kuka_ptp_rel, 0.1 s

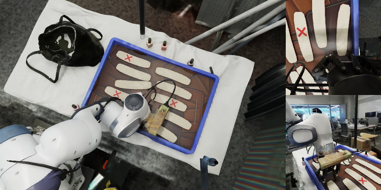R joints -14 5 -21 -147 -13 154 -106, 366 -289 74, -4 -15 -99, -99 16 1, 52. Camera 229 -324 1272, 21 7 -97, 33 -95 0

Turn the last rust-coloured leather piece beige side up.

PTP_REL {A1 0.01, A2 0.00, A3 -0.03, A4 -0.01, A5 -0.14, A6 0.03, A7 0.13}
GRIP(51.7)
